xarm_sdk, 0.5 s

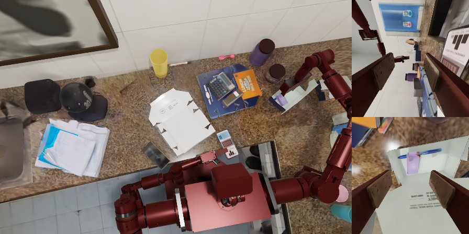R 474 -526 137, -15 -7 -99, 35 -94 1, 55. L 211 -109 108, 18 -98 0, -3 0 -100, 43. Camera 164 163 1345, 22 -4 -98, -17 -99 0
right.set_servo_cartesian([474.2, -525.9, 137.4, 179.4, 9.6, 20.6])
right.set_gripper_position(633)
left.set_servo_cartesian([210.5, -109.1, 108.4, -90.1, -1.7, -169.6])
left.set_gripper_position(488)

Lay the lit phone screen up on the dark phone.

right.set_servo_cartesian([473.2, -528.8, 133.0, 179.8, 9.9, 20.2])
right.set_gripper_position(634)
left.set_servo_cartesian([177.8, -99.8, 98.2, -90.0, 0.1, -167.2])
left.set_gripper_position(485)
